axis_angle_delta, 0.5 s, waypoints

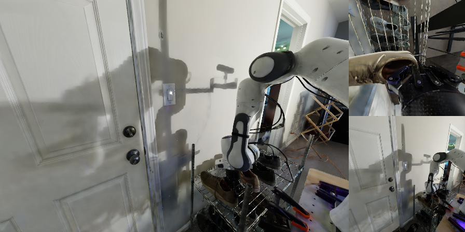R 351 -2 -148, -25 5 -97, -95 17 26, 11. Camera 142 553 476, 79 -55 -26, -57 -82 -4

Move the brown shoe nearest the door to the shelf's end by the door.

position: 0.5 0.0 -1.3; rotation: -0.42 -0.58 -0.70 1.4; gripper: 0.0
